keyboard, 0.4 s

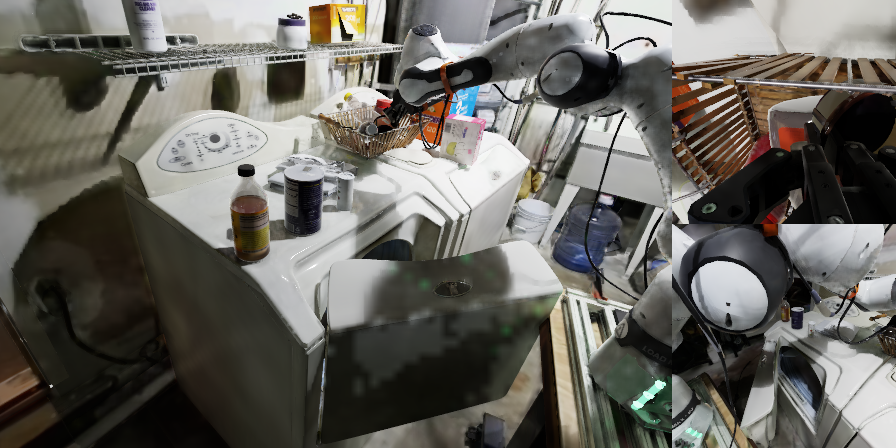R 226 318 1216, -2 85 52, -81 30 -51, 6. Camera 427, 3 52 85, 100 -7 0

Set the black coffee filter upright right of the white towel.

> r35 w1 x6
